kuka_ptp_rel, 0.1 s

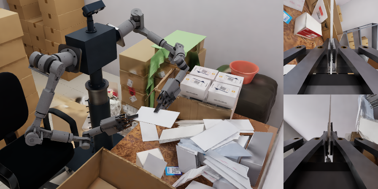R joints -98 75 54 -95 39 -54 77, 425 -202 193, 77 44 45, 33 32 -89, 3. L joints 12 87 -34 -57 -120 37 -16, 526 -155 248, 1 -94 -33, -33 -32 89, 3. Camera 1065 -1094 1091, -46 68 -56, 83 56 0

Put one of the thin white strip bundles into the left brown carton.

R: PTP_REL {A1 -0.05, A2 0.03, A3 0.03, A4 0.06, A5 -0.11, A6 -0.04, A7 0.35}
R: GRIP(42.8)
L: PTP_REL {A1 -0.03, A2 -0.02, A3 -0.04, A4 -0.07, A5 -0.11, A6 -0.01, A7 0.42}
L: GRIP(0.0)
